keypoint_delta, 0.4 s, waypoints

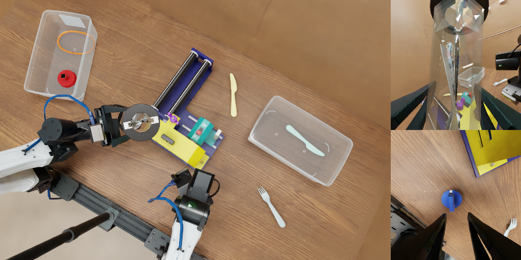R -4 866 -87, 2 100 1, 87 -2 49, 39. L -158 667 130, 98 -18 12, 17 27 -95, 65. Camera 959, 0 99 16, 100 0 0

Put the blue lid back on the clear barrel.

R493519493492498491497501501 L500500500493489539507511462
